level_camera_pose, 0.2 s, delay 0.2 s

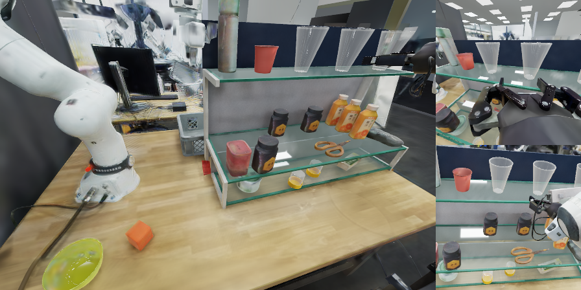R 498 58 614, -48 15 87, 88 0 48, 89. Camera 537, 1 55 84, 100 -3 0
R625514403452515587588500548089

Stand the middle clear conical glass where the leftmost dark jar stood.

R634508418457519588590500544089
